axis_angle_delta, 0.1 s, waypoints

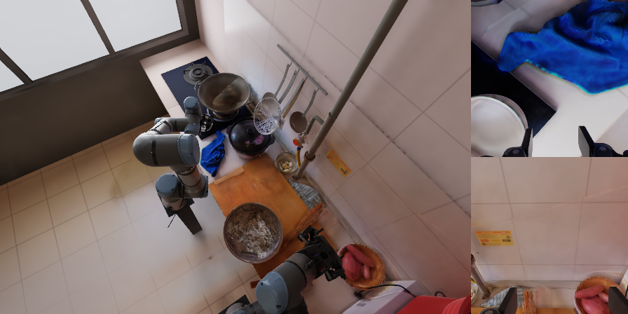R 373 -269 630, 84 0 -55, -1 -100 -2, 87. L 330 634 146, 10 9 -99, -77 -63 -14, 49. Camera 58 -215 1419, 25 40 -88, 85 -52 0

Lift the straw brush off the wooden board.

left position: -2.0 -7.6 4.8; rotation: -0.16 0.27 -0.95 6.1; gripper: 6.0
